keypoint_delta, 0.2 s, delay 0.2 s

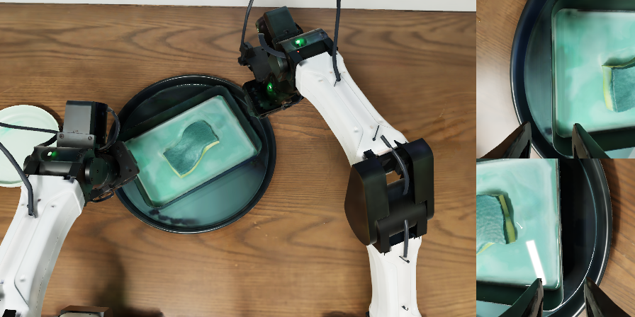R 47 789 402, -29 95 9, 85 22 48, 28. L -211 777 263, 5 95 31, 86 -20 46, 28. Camera 901, 1 94 35, 100 -1 0

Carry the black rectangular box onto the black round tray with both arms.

R501491499495498504503499509 L500499501506499502498501499
